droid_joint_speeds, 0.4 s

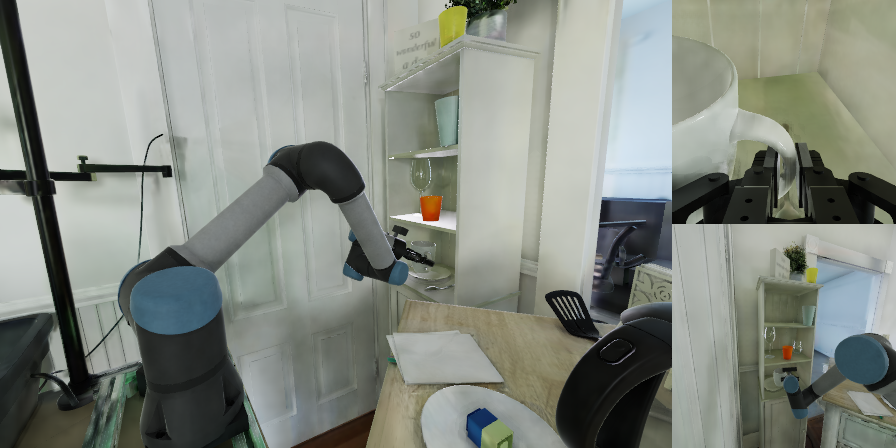R joints -166 -33 89 -202 -129 16, 774 170 104, 78 -45 -44, -45 -89 10, 10. Camera 7 -458 434, 51 84 -18, 85 -53 -4

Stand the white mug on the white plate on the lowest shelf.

[0.00, 0.00, 0.00, 0.00, 0.00, 0.00, 1.00]
